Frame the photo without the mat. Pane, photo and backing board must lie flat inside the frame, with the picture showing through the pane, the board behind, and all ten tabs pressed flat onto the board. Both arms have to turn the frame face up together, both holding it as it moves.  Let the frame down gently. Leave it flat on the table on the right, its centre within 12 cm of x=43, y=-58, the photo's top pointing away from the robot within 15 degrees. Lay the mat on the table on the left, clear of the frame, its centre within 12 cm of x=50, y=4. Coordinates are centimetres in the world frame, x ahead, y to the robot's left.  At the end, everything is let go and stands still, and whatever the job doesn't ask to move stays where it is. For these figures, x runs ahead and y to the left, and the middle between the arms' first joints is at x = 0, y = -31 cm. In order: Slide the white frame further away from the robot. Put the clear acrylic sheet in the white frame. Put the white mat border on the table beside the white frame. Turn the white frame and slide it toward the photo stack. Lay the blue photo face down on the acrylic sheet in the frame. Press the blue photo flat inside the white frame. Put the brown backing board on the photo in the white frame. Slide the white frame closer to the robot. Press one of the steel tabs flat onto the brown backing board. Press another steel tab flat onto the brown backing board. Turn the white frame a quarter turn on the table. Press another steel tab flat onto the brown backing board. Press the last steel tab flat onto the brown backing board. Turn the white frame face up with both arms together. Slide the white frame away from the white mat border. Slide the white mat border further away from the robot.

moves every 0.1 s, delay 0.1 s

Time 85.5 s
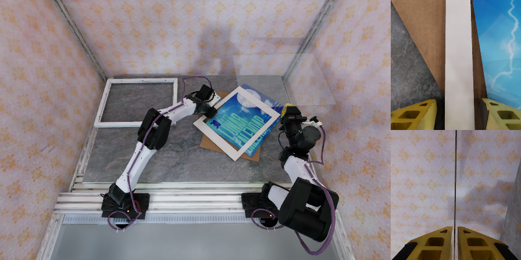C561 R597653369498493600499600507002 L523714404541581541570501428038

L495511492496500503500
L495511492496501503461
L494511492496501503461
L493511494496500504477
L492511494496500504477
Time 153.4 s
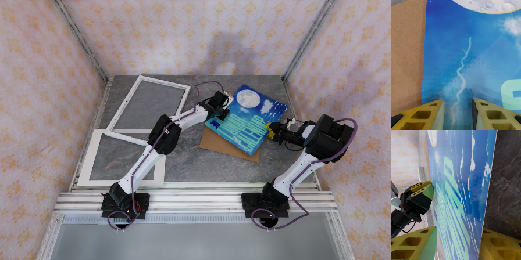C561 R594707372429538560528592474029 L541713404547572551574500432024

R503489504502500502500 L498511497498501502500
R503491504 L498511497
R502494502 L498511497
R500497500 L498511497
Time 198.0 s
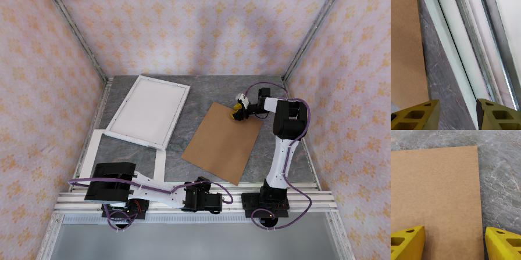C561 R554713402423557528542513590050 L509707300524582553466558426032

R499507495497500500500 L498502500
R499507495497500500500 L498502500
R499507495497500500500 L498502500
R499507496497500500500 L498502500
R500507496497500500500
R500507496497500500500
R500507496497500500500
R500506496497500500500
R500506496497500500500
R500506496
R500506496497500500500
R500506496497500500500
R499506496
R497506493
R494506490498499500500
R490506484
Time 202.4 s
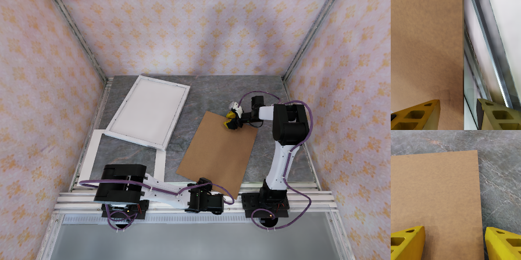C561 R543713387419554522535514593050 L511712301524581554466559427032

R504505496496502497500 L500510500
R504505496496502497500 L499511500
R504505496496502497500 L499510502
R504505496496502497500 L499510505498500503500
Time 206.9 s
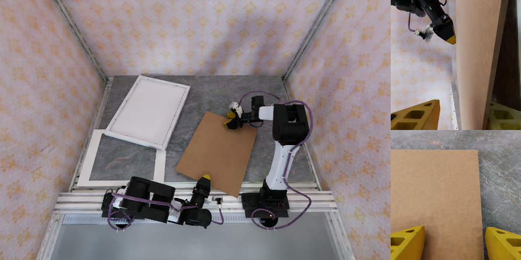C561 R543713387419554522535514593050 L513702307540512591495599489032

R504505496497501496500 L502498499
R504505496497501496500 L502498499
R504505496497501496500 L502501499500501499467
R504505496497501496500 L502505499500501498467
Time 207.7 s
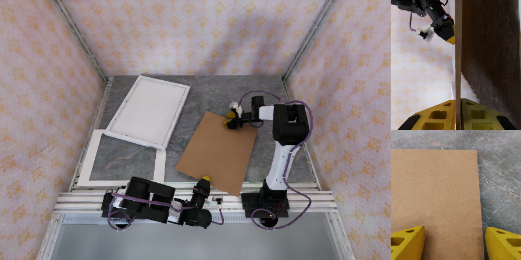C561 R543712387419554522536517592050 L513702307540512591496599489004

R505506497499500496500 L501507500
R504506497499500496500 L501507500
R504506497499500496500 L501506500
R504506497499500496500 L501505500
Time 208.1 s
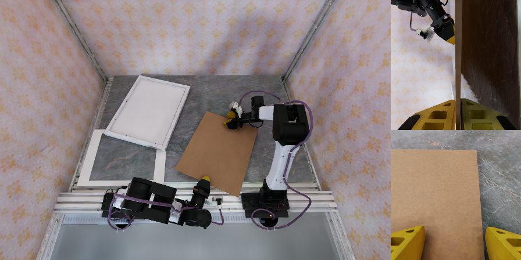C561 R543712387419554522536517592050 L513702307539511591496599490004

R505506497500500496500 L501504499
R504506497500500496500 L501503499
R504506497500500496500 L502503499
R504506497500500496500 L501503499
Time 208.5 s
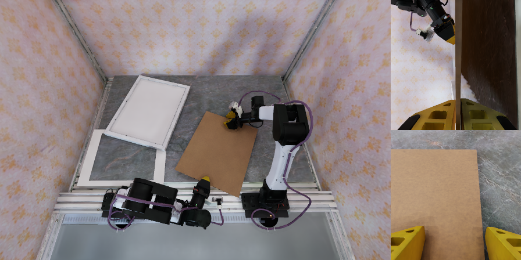C561 R543712387419554522536517592050 L513702307539511591496599490004

R504506497500500496500 L501503499
R504506497500500496500 L501502499
R504506497500500496500 L501502499
R504506497500500496500 L501502499
R504506497500500496500 L501502499
R504506497500500496500 L500502500
R504506497500500496500 L500502500
R504506497500500496500 L500502499
R505506497500500496500 L501502499
R504506497500500496500 L500502499
R504506497500500496500 L500502500
R508493500497500496500 L500484498503500500497
R511479503494501495500 L499466497507500500497
R511462505495504494491 L500451498508500500497
R511447509499508493491 L501437500509499500497
R509422511506512494480 L504425500509499497497
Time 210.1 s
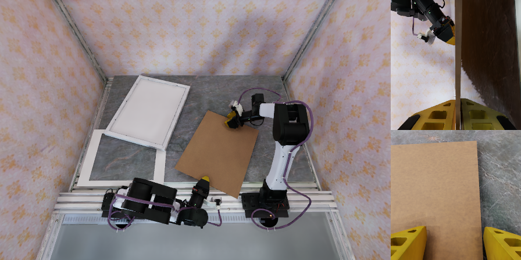C561 R545711387423560519540523589045 L513700306543510590492599492004

R506403512511515495484 L506416501508499491497
R496391511515515498476 L505420516506498487497
R486387508517513500484 L501429531504499486497
R459401497519507505478 L489447551503497488497
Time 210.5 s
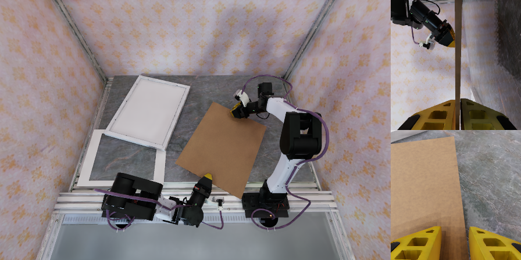C561 R549690390435567535557513581018 L515685306547505588492600499004

R432412484520500510486 L478462566502495492497
R428425484524498511500 L465473568502493495497
R432429489527499513500 L462474565501494495497
R440433494527496513500 L462473562502495494497
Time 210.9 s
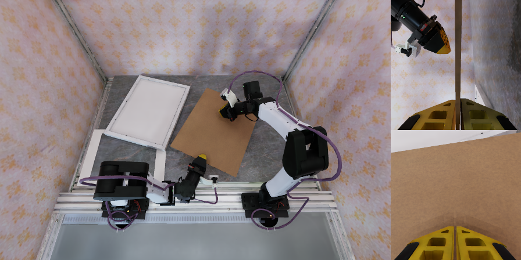C561 R527679376433567532554515583000 L508681327543505590495600497004

R445434496525492512500 L461474561502495494497
R466434509525495512500 L456476556503496494497
R483436518524498512500 L452476551503497495497
R494436525524501512500 L446475541504498494497
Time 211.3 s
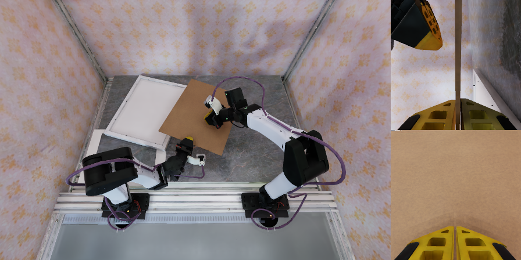C561 R512678367429565527547515587000 L493682347537510592493599492004

R496436526524501512500 L444472533505500494497
R496437526524501512500 L442472522506502494497
R496436526525500512500 L442472515506504494497
R496440525523500511500 L442471508508505495497
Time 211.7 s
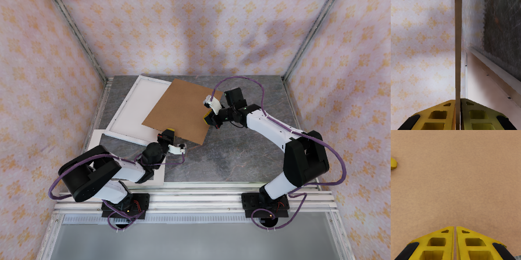C561 R511676367429564528547514587000 L471685358534516593493599485004

R495449522520500510500 L444470505509507496497
R494464516516499507500 L442470504510506498497
R494480509510498505500 L440471504512506500497
R495490506506498503500 L447475502511505503497
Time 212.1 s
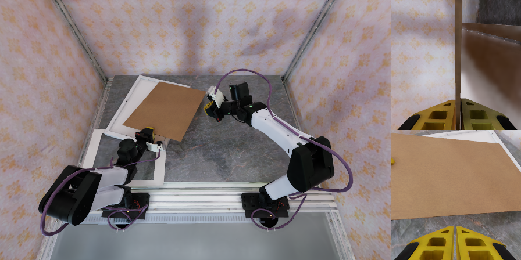C561 R511664372425554538548504588000 L446686360533519592501598479004

R496494504504498502500 L456480500510504506497
R498496503503499501500 L460482500509502508497
R499499502 L455483502508498509497
R500502501 L466482504508497509497
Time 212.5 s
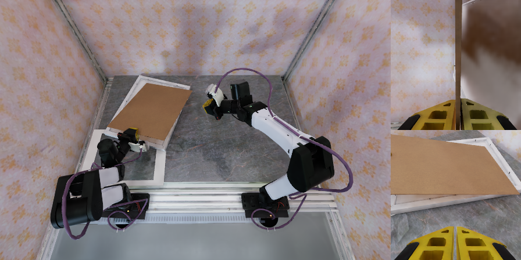C561 R510662373423550539546502589000 L429686359531520593504597478004

R500503501 L480482507508497509497
R500503500 L493481510508500509497
R501503500 L495480510508500508497
R501503500 L495480510508500508497
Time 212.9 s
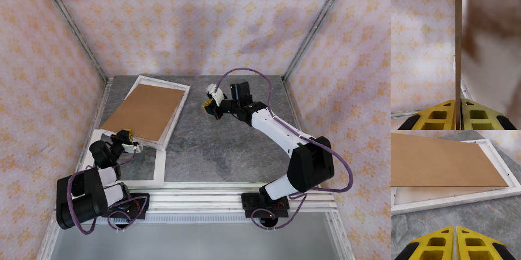C561 R510662373423550540546501589000 L423687358528520594503598478004

R500503500 L495479510508500507497
R500503500 L495480509507499507497
R500503500 L495481508507499506497
R500503500 L496484505507499505497
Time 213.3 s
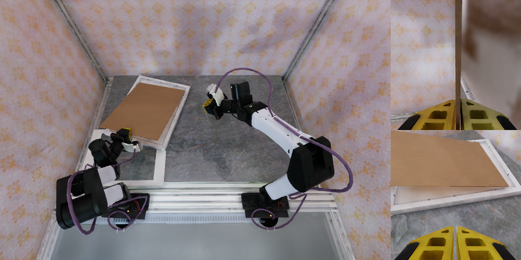C561 R510662373423550540546501589000 L423686360529520594500598479004

R500503500 L496488503505498504497
R500503500 L497492502504498502497
R500503500 L497493502503498502497
R500503500 L497495502502498501497
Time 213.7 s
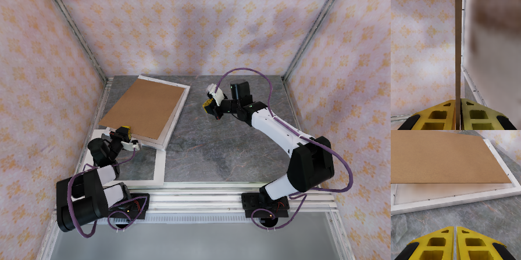C561 R510662373423550540546501589000 L422683360529517594497598483004

R500503500 L497496502
R500503500 L498496502
L498497501
L499497501
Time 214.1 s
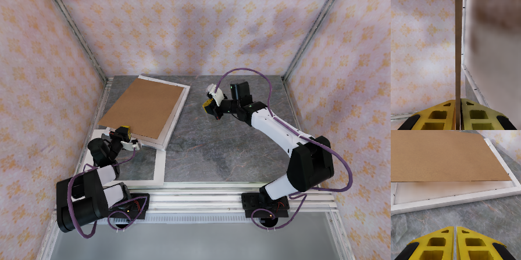C561 R510662374423550540546501589000 L422683360527517595497599483004

L499497501
L500498500
hold
hold
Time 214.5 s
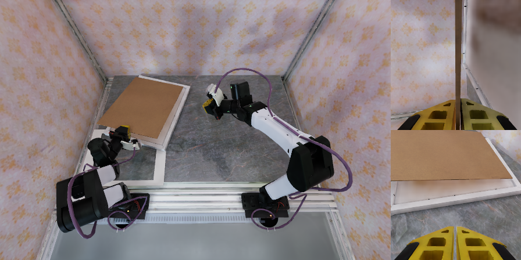C561 R510662374423550540546501589000 L422682361527516595496599484004

hold
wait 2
L504504508501499499497
L509507516503499499497
L509517514498499498497
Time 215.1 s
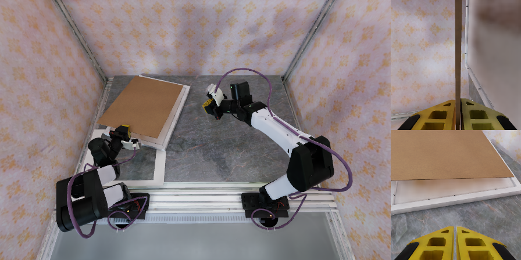C561 R510662374423550540546501589000 L423682362527515595496599485004

L504522508494499499497
L498512504496498500497
L497509504496498500497
L499508503496499500497
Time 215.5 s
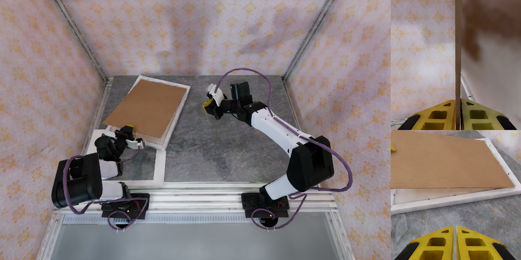C561 R510662374423550540546501589000 L425687364528519594497598481004

L501509503496500500497
L501511501495500500497
L500512499495500500497
L499514499494500500497
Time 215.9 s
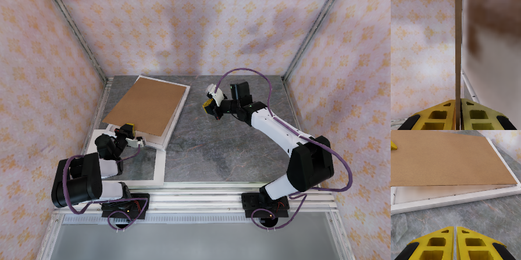C561 R510662373423550540546501589000 L425686366528518594496598483004

L500514498494500500497
L500514498494500500497
L500513498495500500497
L500511498496500500497
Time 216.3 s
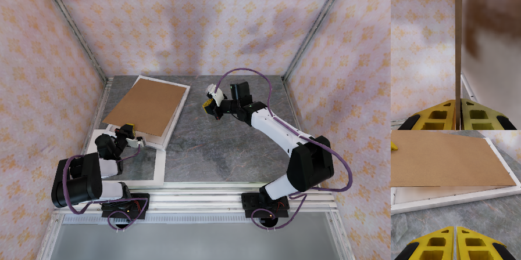C561 R510662373423550540546501589000 L425687365528520594496598481004

L500507499
L500507498
L500506498
L500506498
L500506498
L500506498
L500506498
L500506498
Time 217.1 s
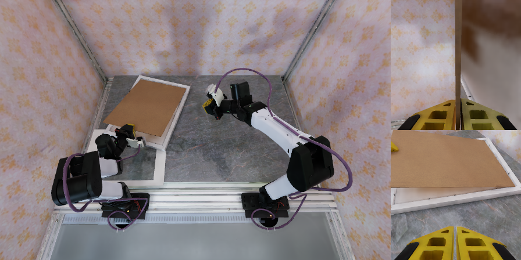C561 R510662373423550540546501589000 L425688366528520594496598480004

L500505498
L501505498
L501505498
L501505498
L500505498
L500505498
L500505498
L501505498
L501505498
L501504501
L500504503498500499497
L497504505
L495504506498501499497
L492504506
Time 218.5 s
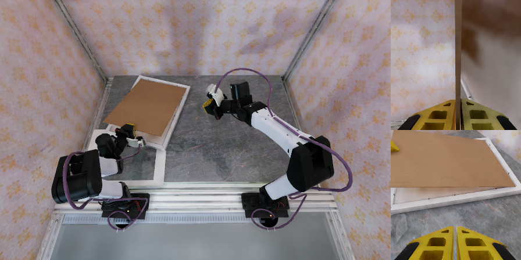C561 R510662374423550540546501589000 L425688367528520594496598480004

L492505505497501499497
L491504505
L491503505498499501497
L492504504498499502497
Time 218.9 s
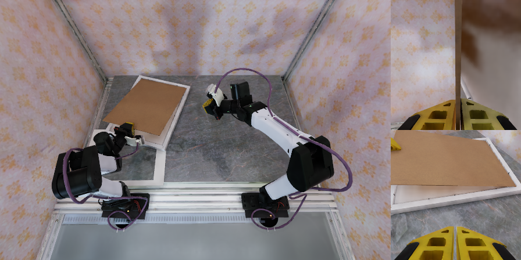C561 R510662374423550540546501589000 L423688368530521593497598479004

L494505503498499502497
L495505503498499502497
L495505502498499502497
L496505502498498502497
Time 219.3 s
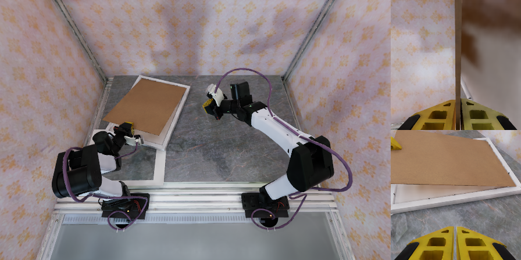C561 R510662374423550540546501589000 L423688369530521593497598479004

L496505502498498502497
L495505502498498502497
L496505502498498502497
L496505501
L496504500
L496504500
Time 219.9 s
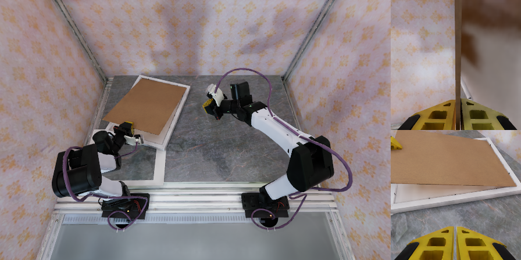C561 R510662374423550540546501589000 L423688369531521593497598479004

L496504500
L496504500
L496504500
L497504500
L497503500
L497503500
L497503500
L497503500
L497503500
L497502500
L497502500
L497502500
L498502500
L498502500
L498501500
L498501500
L498501500
L498501500
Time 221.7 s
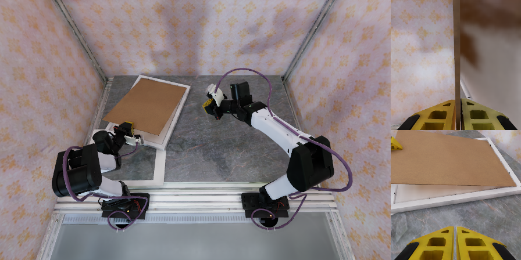C561 R510662374423550540546501589000 L423689369530522593495598479004

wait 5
L500499501502499500497
L502498501504498501497
L505498501505499501497
L509495500506500500497
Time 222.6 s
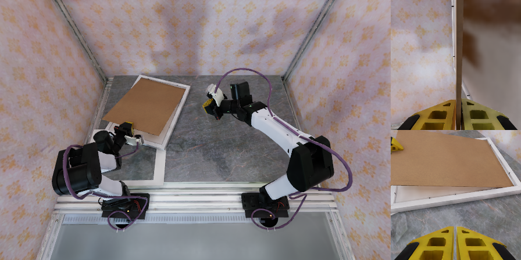C561 R510662374423550540546501589000 L422690370528522593493597479004

L510495501506501497497
L510495502507502496497
L510496503507503496497
L511497503506503495497
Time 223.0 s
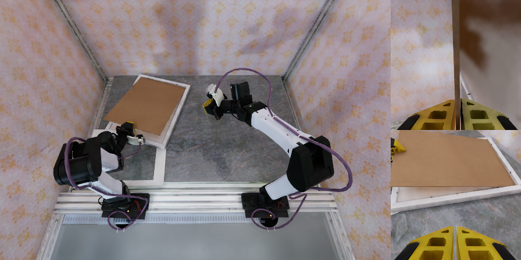C561 R510662374423550540546501589000 L423691371525520595492598482004

L512500502504504495497
L513504502503505494497
L513505500501505495497
L514502499501506495497
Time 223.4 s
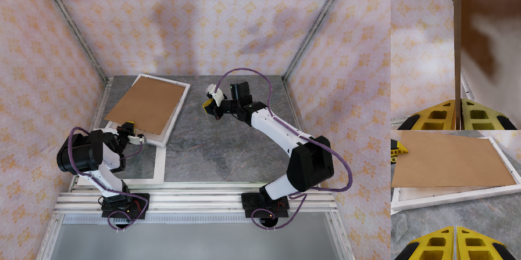C561 R510662374423550540546501589000 L422693372523518596493598483004

L513499498500506495497
L513498497500507495497
L513498497500507495497
L514498497500507495497
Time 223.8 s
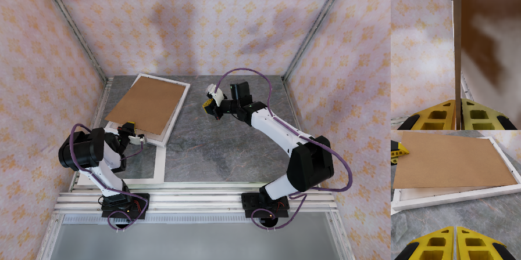C561 R510662374423550540546501589000 L423694373523518596493598484004

L514498497500508495497
L514498497500507495497
L514498497500507495497
L513499497500507495497
L511498497500506495497
L511498497501506496497
L511498497501506497497
L511497498501506497497
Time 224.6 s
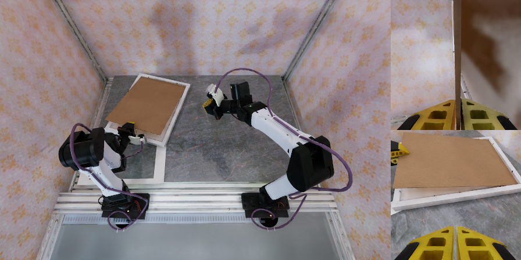C561 R510662374423550540546501589000 L423694373523518596494598483004

L510497498501506497497
L509498498501506497497
L509498498500505498497
L509498498500505498497
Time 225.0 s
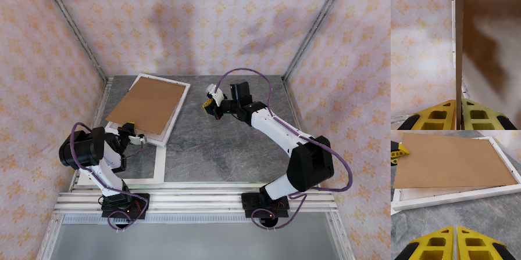C561 R510662374423550540546501589000 L423694373523518596495598483004

L509498498500505499497
L508497498501505499497
L508497498501505499497
L507497498501505499497
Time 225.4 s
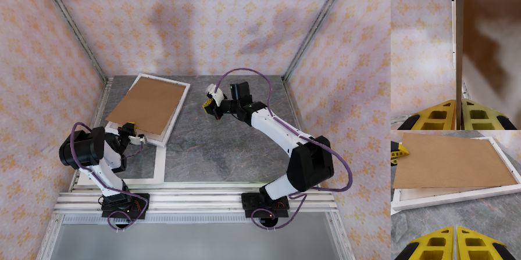C561 R510662374423550540546501589000 L423694373523517596496598483004

L506497498501504499497
L505498498501503499497
L504498499
L502499499
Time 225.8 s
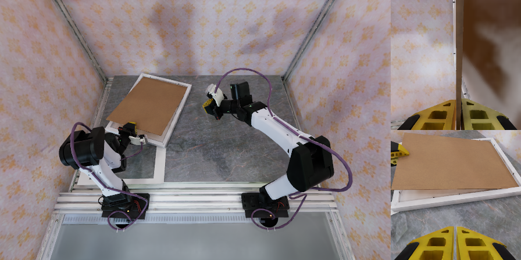C561 R510662374423550540546501589000 L424694372526517595496599484004

hold
hold
hold
hold
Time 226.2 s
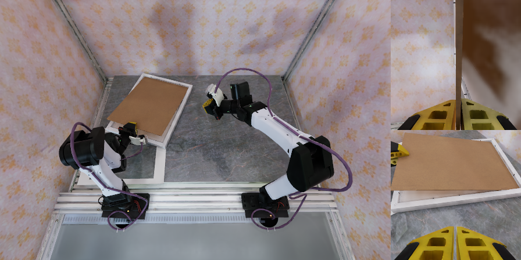C561 R510662374423550540546501589000 L425694372528516595496599484004

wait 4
L499501498498499500497
L499501496496500499497
L499495496497500499497
L499488496498500498497
L497488489498500498497
L496489481498501498497
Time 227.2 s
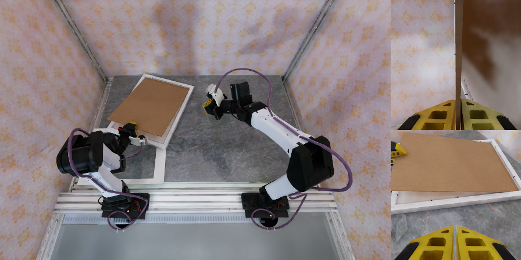C561 R510662374423550540546501589000 L426692370529518594496598483004

L493492472497501497497
L492495468496500497497
L490498466495499497497
L490501465493499497497
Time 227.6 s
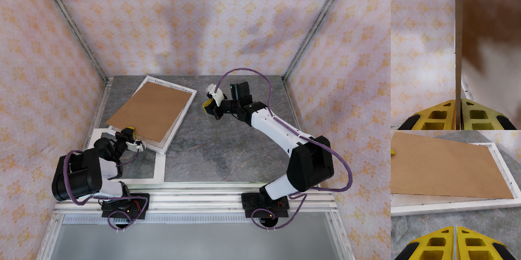C561 R510662374423550540546501589000 L426689359534520592497598480004

L483490470499496500497
L475480474504492504497
L477483486504491505497
L482487495505492506497
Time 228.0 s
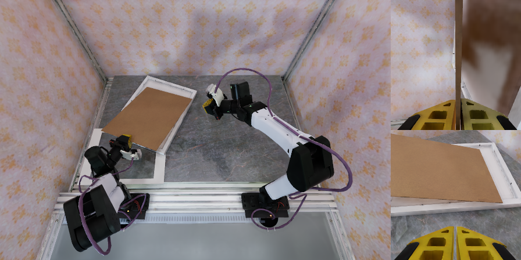C561 R510662374423550540546501589000 L423686350534520592500598479004

L487491502504494506497
L487489505506494507497
L486486506507494507497
L485486506507493507497
